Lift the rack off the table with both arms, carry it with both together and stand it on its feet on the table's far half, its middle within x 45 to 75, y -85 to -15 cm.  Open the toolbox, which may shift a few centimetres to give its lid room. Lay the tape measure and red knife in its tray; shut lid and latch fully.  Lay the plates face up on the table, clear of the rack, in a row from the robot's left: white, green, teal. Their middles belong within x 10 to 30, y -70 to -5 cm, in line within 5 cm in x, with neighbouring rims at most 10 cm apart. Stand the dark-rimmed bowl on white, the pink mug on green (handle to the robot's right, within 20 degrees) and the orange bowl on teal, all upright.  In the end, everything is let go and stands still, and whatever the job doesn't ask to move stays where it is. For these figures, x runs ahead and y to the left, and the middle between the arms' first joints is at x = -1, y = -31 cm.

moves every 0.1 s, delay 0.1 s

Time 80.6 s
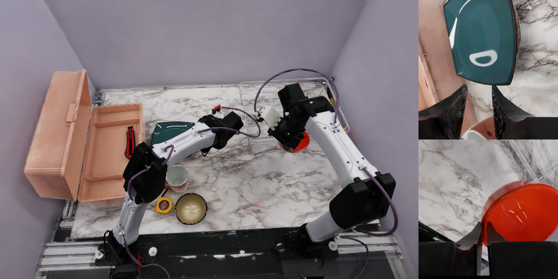C556 R569690372492597523560487579006 L484707387453563562568570480032

R509480508509506496495 L504528475496507524500
R507478507509504497495 L496531481497506527500
R506478507509504497495 L491530487498505527500
R507478507509504497495 L490528490499505526500
R506480506508503497495 L487526494498505524500
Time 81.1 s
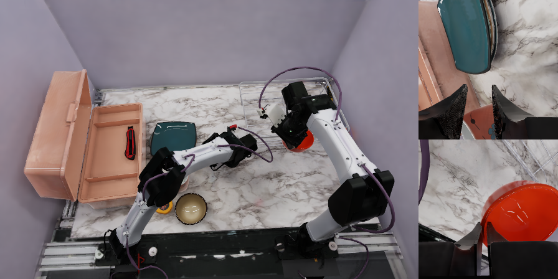C556 R571689373494597525563485576006 L488715381447555565550582471032

R505485503506502497495 L484521499499504521500
R504490500504501498495 L482519503499504519500
R502493499 L482520504499504519500
R500496499 L485519503498503517500
L486519503498503514500
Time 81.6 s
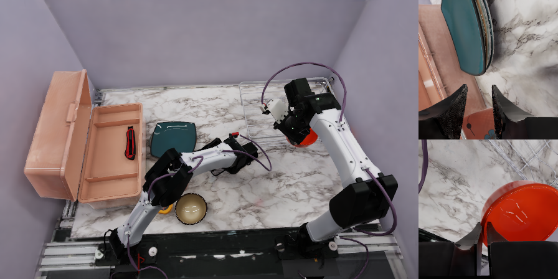C556 R573685375497595530564478573006 L487717381445549567540587470032

L485518504498502513500
L484518505499501511500
L483516506499501511500
L485515504499501510500
L486513501499501510500
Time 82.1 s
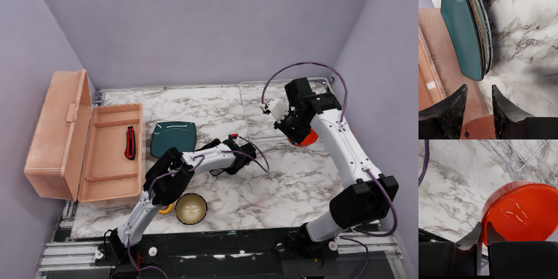C556 R573685375497595530564478573006 L485719383444548568538587469032

L488511500499501510500
L488510499499500510500
L488510499499500510500
L488509499499500510500
L488510498498500510500
